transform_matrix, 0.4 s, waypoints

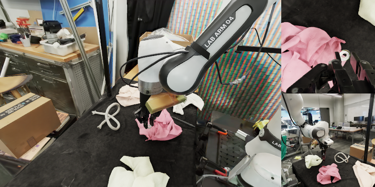R 454 174 110, -4 3 -100, 48 88 1, 20. Camera 292 545 540, 40 -72 -56, -86 -51 4
matrix: -0.875 0.482 -0.043 0.454 0.481 0.876 0.034 0.174 0.054 0.009 -0.998 0.110; gripper: 0.020

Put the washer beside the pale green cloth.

matrix: -0.904 0.427 -0.010 0.500 0.427 0.904 -0.002 0.261 0.008 -0.007 -1.000 0.098
